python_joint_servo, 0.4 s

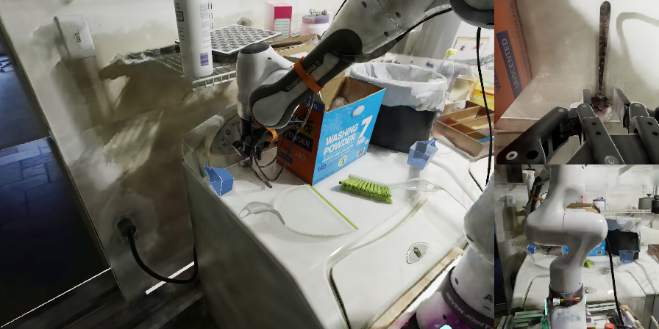R joints -13 17 23 -120 -24 140 28, 600 80 57, 12 -12 -99, 3 99 -11, 26. Camera 9 529 559, 66 -47 -58, -58 -81 0
arm.servo_j([-0.229, 0.300, 0.404, -2.092, -0.411, 2.444, 0.490])
arm.gripper.move(0.026)

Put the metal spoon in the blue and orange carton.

arm.servo_j([-0.213, 0.387, 0.371, -2.081, -0.459, 2.514, 0.519])
